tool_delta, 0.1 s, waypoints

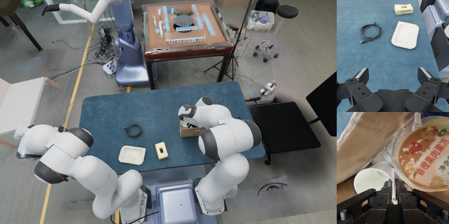R 126 1139 553, -25 97 0, 75 19 -63, 6. L -596 1037 387, 70 71 9, 13 0 -99, 85. Camera 1233, -2 86 50, 100 3 0

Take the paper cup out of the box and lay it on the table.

R500501487499500500499 L500500499500499500501
